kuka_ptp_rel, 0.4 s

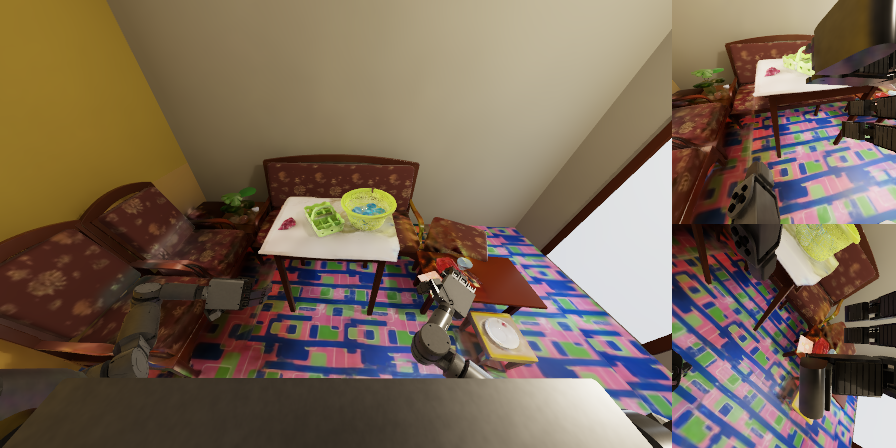R joints -101 95 -137 94 76 91 105, 464 -387 176, 52 17 -84, -25 97 4, 106, tips -60 -36 150, -94 -156 147, -69 -176 144, -6 -90 64. L joints -104 -73 -125 54 -67 -111 -9, 472 363 129, 60 25 -76, 41 -91 2, 112, tips -61 54 145, -86 178 130, -67 208 124, -11 105 32. Torso joints 193. Base. Camera 55 -2 824, 78 0 -63, 0 -100 1

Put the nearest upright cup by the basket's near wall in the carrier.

R: PTP_REL {A1 2.56, A2 1.86, A3 -0.48, A4 0.55, A5 2.29, A6 -1.03, A7 -7.34}
R: GRIP(108.8)
L: PTP_REL {A1 -4.13, A2 1.14, A3 -0.19, A4 -8.49, A5 1.24, A6 0.15, A7 -2.32}
L: GRIP(108.3)
L: SET_thumb({thumb_x 0.2, thumb_y 2.7, thumb_z -0.9})
L: SET_index({index_x 2.1, index_y -3.6, index_z 0.4})
L: SET_middle({middle_x 2.2, middle_y -3.7, middle_z 1.3})
